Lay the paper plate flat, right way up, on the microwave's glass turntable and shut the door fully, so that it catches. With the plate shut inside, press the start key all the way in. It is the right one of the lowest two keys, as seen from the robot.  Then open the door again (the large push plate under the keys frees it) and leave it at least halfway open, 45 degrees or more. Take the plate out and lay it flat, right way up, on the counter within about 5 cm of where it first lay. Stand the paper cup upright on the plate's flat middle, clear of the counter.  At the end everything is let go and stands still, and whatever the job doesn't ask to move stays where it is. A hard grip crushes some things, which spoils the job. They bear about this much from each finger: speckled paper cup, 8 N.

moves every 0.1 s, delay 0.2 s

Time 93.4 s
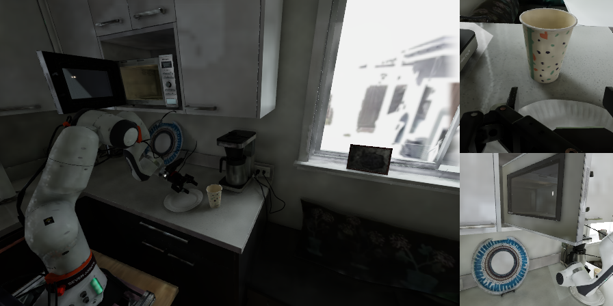C521 R448639472587535465463499407088e390533409

R532516491
R535519491501500498500
R536521492
R528519496
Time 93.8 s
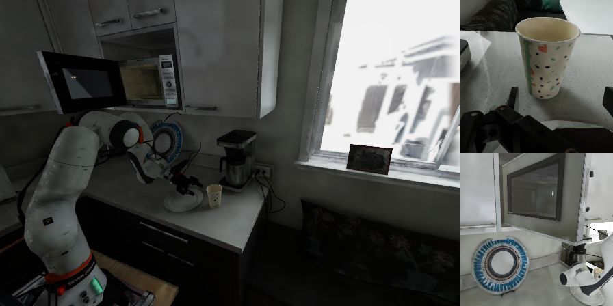C521 R458640467588531464462498407088e392534408

R529518495
R530516494
R534514493
R537514492
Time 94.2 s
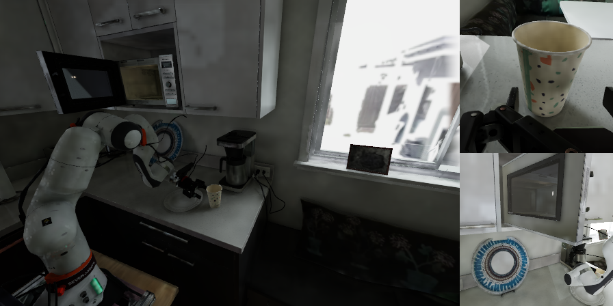C521 R467642463588530463462498408088e395535407

R536514492
R535513493
R524512498
R515511503
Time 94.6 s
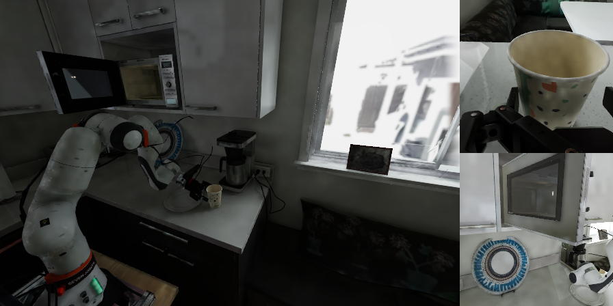C521 R478644459588530463462499408088e397535406

R507510507501499501490
R503510510501499501490
R502510510501499501492
R502510510
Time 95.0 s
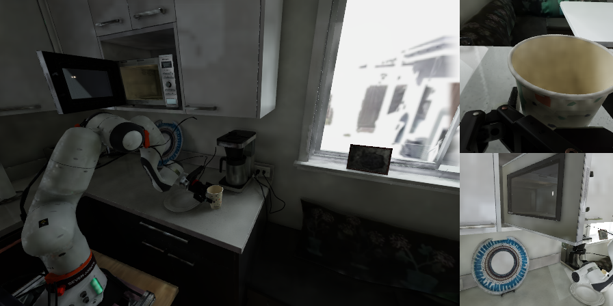C521 R482644456588530463462499408082e399535405

R502509508
R502507506
R501504504
R501502502
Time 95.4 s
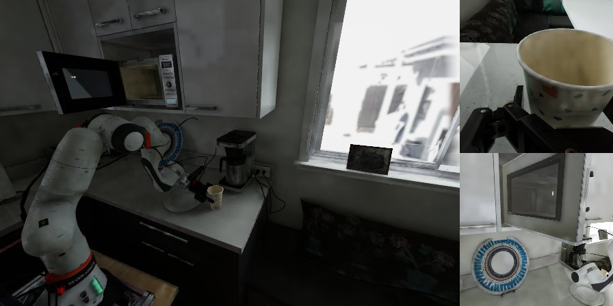C521 R482646458588531464462499407078e399536405

hold
R500498499
R500492499
R499487499
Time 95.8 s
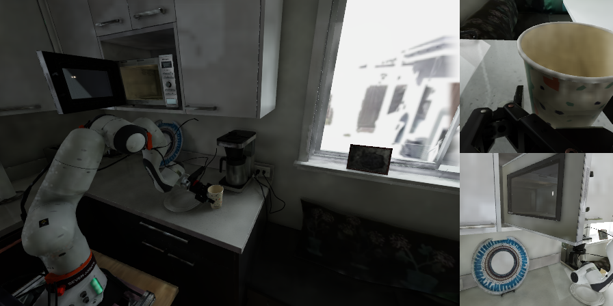C521 R483647459588531464462500407078e400537406

R499480498
R498473498
R497464497
R495458496
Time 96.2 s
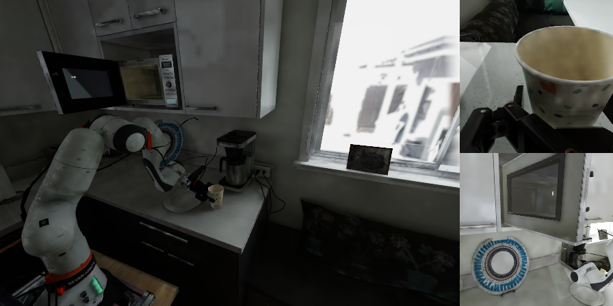C521 R483645460588531464462500407078e399537406

R493460494
R491464492
R490476491
R490487490
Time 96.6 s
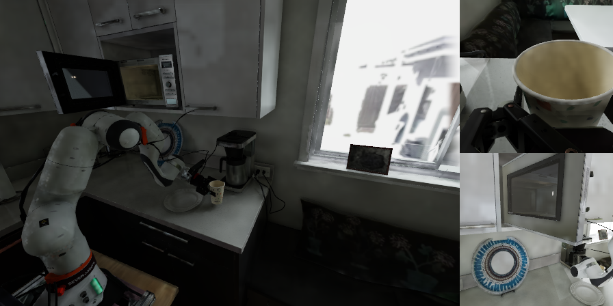C521 R485635462589530465463501407078e397533403

R490494489
R491498490
R491498490
R493496492
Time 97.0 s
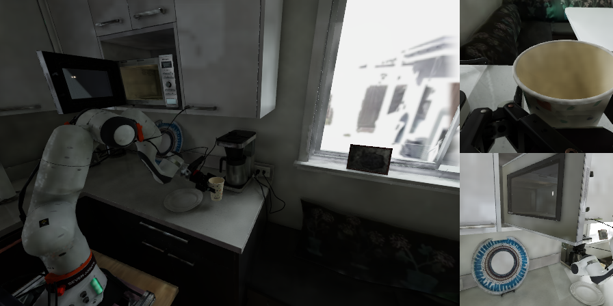C521 R484631461589530465463501407078e394530401

R495496495
R497496497
R499499499
hold
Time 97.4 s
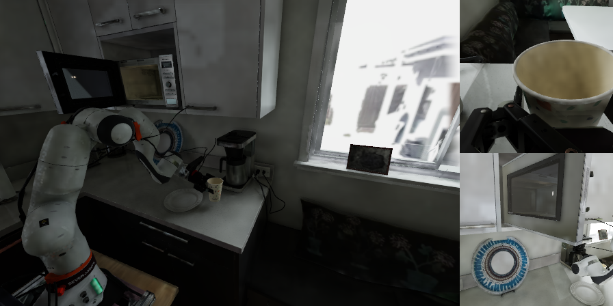C521 R482630459588531464462500407078e393529400

R501502500
R501502501
R502502501
R502502501
R502502501
R501502501
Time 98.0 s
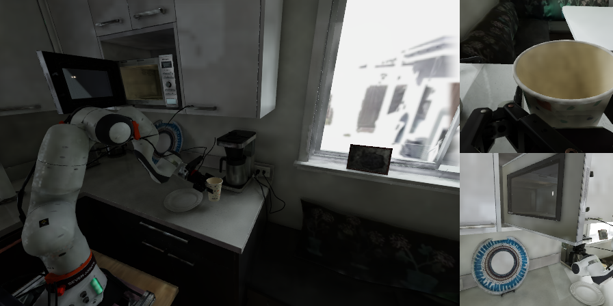C521 R482630459588531464462500407078e392528400

R501502502
R501502502
R501502502
R501501501
R501501501
R501500502
R501500502
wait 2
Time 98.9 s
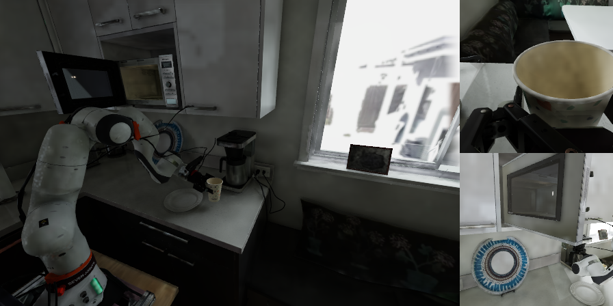C521 R482630459588531464462500407078e393528400

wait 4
R494500501
R487500503
R473501507
R461501508
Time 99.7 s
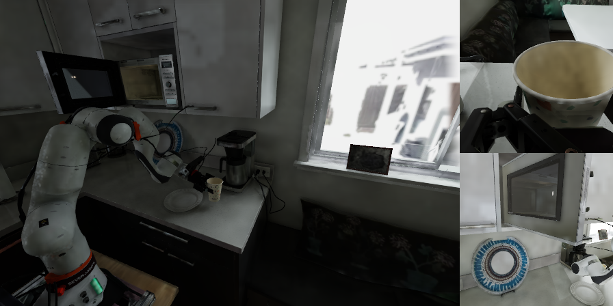C521 R482630460588532464463500407078e393529400

R460500506
R456499506
R454499504500501497500
R455499503500502497500
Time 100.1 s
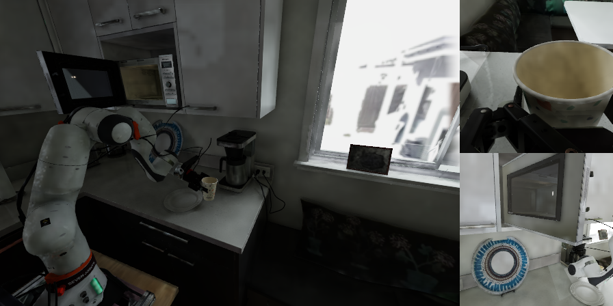C521 R473632464588533465464499407078e391529402

R454499503501502497500
R453498504501502497500
R455498504501502497500
R454499504501502497500
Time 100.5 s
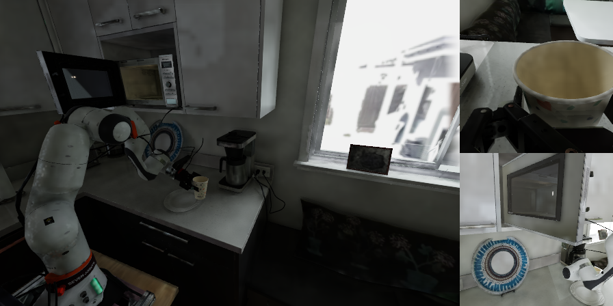C521 R459632468588533465464498407078e387529404

R454499504501502497500
R456500504501502497500
R458503504501502497500
R463506504501502497500
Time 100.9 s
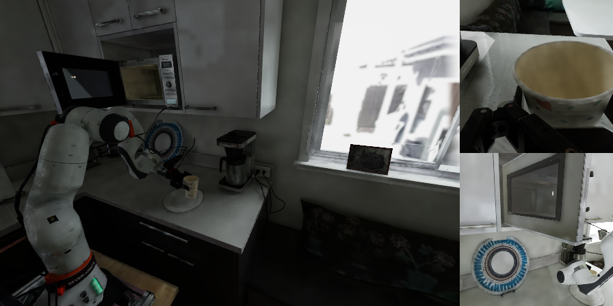C521 R446633471588533466464498407078e383529406

R471506503501503497500
R483511501501503497500
R491514499501503497500
R497515497501503497500
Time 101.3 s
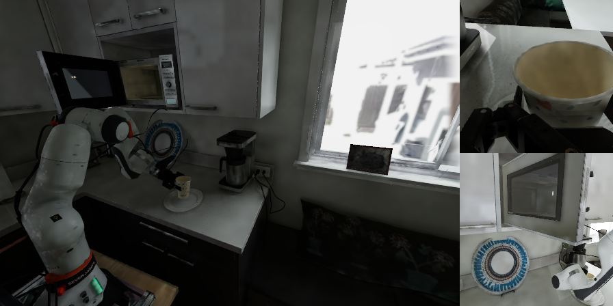C521 R435635473588533467465498406078e381530409

R499512497501503496500
R500509497501503496500
R500506498502502496500
R501505499502502495500
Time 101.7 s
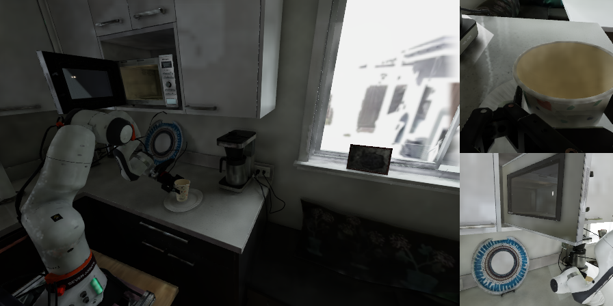C521 R433640473588534465464497407078e382533412

R501503499502501495500
R501503499501501495500
R502503500501501495500
R502500500501500495500
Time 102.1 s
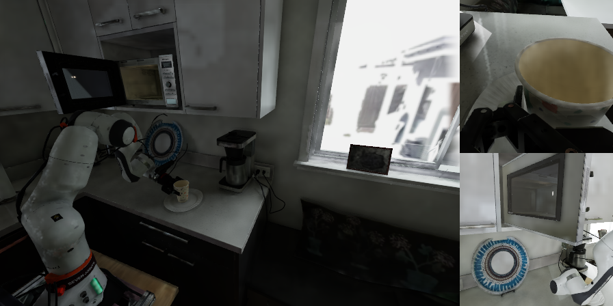C521 R433643473587534464463497407078e382535414

R502498500501500495500
R502496500501500495500
R503495500502500495500
R503494500502500495500
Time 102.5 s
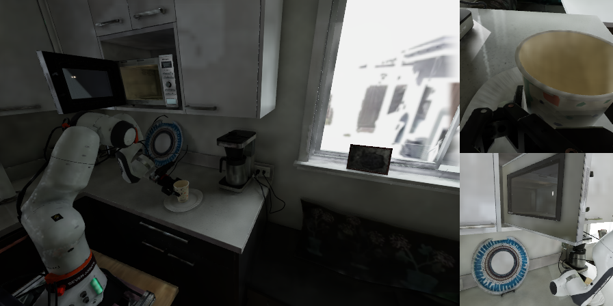C521 R432645473587534464463497407078e383536415

R503494500502500495500
R502495499501500496500
R501496499500500497500
R500497500
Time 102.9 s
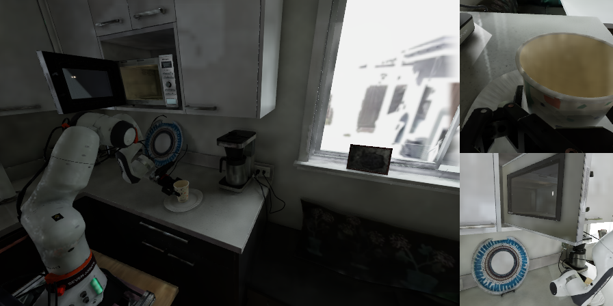C521 R433644473588533464463499407078e382536415

hold
hold
hold
hold
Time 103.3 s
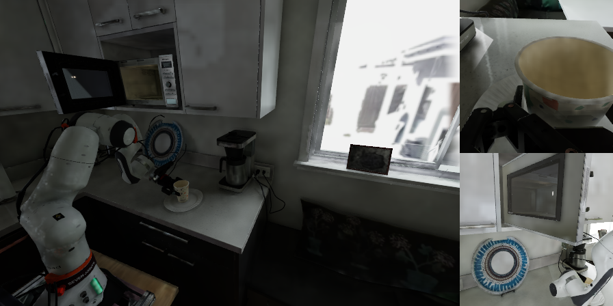C521 R433643473588531465463500407078e382536416

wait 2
R500501500500500500510
R500501500500500500510
R500502500500500500508
R500503500
R497503501
